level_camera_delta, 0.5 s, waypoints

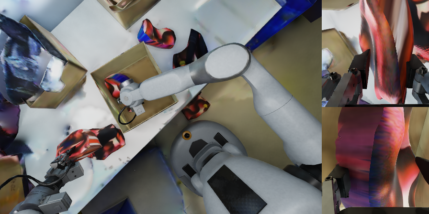R -214 869 94, -31 95 8, -85 -24 -47, 78. L -364 622 -156, -5 89 45, 19 45 -87, 36. Camera 926, -3 100 4, 100 3 0

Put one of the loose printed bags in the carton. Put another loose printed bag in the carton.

R518360498500501499501 L512497523500500500464
